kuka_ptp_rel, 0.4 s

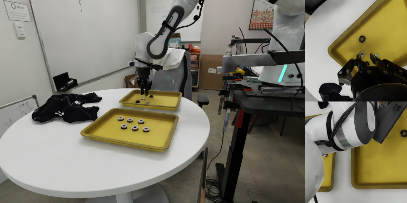R joints -8 57 6 -93 -10 149 -44, 662 -19 40, 0 0 -100, -76 65 0, 39. Camera 403 872 342, 21 -91 -36, -97 -22 -1

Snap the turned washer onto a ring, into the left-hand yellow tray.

GRIP(38.3)
